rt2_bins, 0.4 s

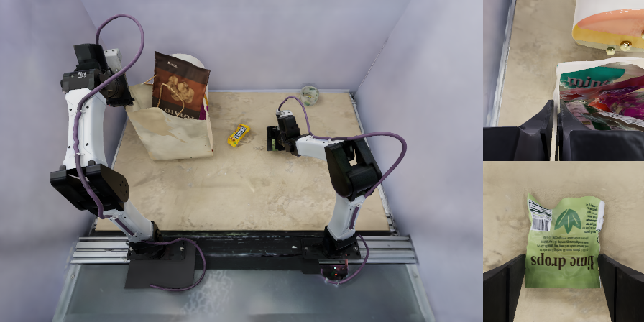R 439 -162 19, 68 7 -73, 10 -99 0, 81. L 438 391 285, 68 11 -73, 19 -98 2, 4. Camera -108 12 857, 48 0 -88, 0 -100 0

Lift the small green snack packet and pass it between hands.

0 127 127 158 126 127 128 30 128 128 128 128 128 128 173
